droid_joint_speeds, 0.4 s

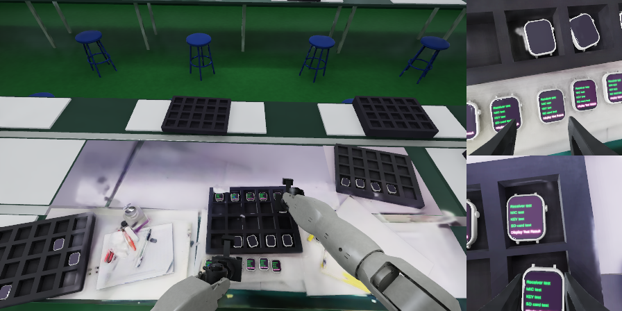R joints -25 -18 45 52 -67 -35 -29, 624 -171 30, 34 0 -94, -9 -100 -3, 37. L joints -3 31 -49 -96 62 28 -35, 373 59 76, 42 -22 -88, -16 -97 17, 45. Torso joints -36. Base. Camera 157 62 976, 62 -1 -78, -1 -100 1

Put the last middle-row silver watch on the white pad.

[0.22, -0.18, -0.16, 0.62, -0.14, -0.11, -0.29, 0.71, 0.00, 0.00, 0.00, 0.00, 0.00, 0.00, 0.00, 0.50, 0.000, 0.000, 0.000, 0.000]
